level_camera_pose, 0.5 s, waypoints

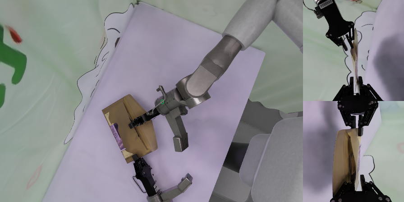R -59 785 34, -67 67 -32, -60 -74 -30, 14. L -52 823 -76, -44 -1 90, 30 94 16, 11. Camera 939, 0 99 15, 100 0 0
R485696259433567468440426470014 L487706231456499590530594516011

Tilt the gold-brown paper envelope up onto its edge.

R501690267423551462454414478014 L487706231456499590530594516000
